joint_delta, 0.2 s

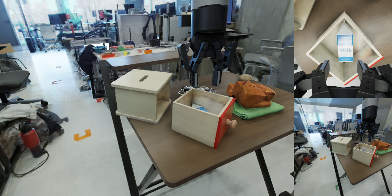R joints -175 -63 93 -110 -87 19, 575 201 141, -17 5 -98, -24 -97 0, 45. Camera 276 464 286, 84 -31 -45, -36 -93 -3

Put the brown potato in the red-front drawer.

R498498499500500499499
